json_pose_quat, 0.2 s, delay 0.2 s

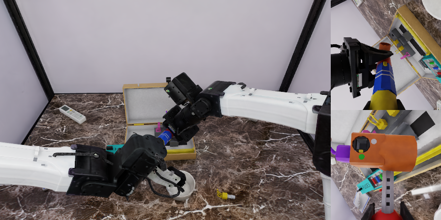R 334 -10 142, 36 41 -84, -52 -66 -54, 30. L 231 27 202, 86 -31 -41, -18 57 -80, 29. Camera -169 -1 663, 76 0 -65, 0 -100 -1
{"right": {"position": [0.334, -0.010, 0.142], "rotation": [0.261, -0.905, 0.319, -0.106], "gripper": 0.030}, "left": {"position": [0.231, 0.027, 0.202], "rotation": [0.410, -0.299, 0.786, -0.355], "gripper": 0.029}}

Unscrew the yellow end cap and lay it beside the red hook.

{"right": {"position": [0.332, -0.007, 0.146], "rotation": [0.265, -0.908, 0.307, -0.107], "gripper": 0.017}, "left": {"position": [0.231, 0.030, 0.195], "rotation": [0.410, -0.294, 0.792, -0.343], "gripper": 0.018}}
